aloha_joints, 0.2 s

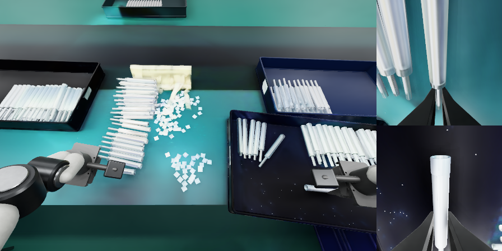R joints -48 48 -67 -92 -7 39 -57, 446 -242 28, -1 -1 -100, 99 -12 -1, 15. L joints -37 44 -35 -53 -42 -12 -53, 523 452 15, 20 14 -97, -97 16 -18, 7. Camera 379 168 488, 52 -2 -85, -2 -100 1
[-0.647, 0.768, -0.605, -0.927, -0.741, -0.211, -0.921, 0.08, -0.841, 0.832, -1.162, -1.600, -0.117, 0.677, -0.999, 0.17]

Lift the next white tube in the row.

[-0.647, 0.765, -0.599, -0.920, -0.743, -0.217, -0.923, 0.00, -0.859, 0.846, -1.168, -1.626, -0.107, 0.692, -1.009, 0.34]
